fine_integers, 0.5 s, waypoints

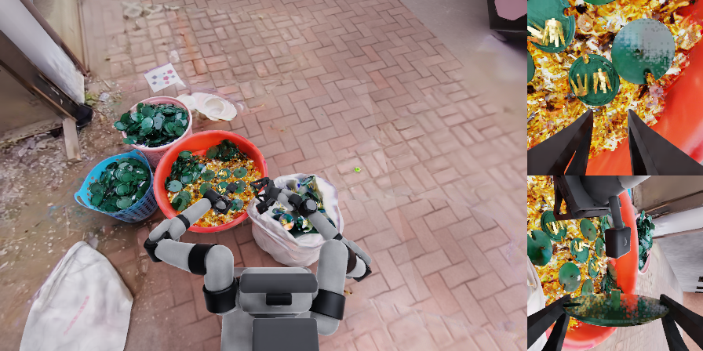R 439 49 642, 41 80 -44, 41 26 87, 76. L 437 204 488, 28 -7 -96, -61 -78 -12, 30. Camera -86 42 1755, 47 -3 -88, -5 -100 1
43894,4879,64154,9087,23983,15989,7590,43691,20395,48769,-29063,10210,-4548,2975

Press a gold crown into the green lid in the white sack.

43889,4861,64151,9078,23995,15995,6691,45124,21059,45367,-28757,9451,-2855,3092
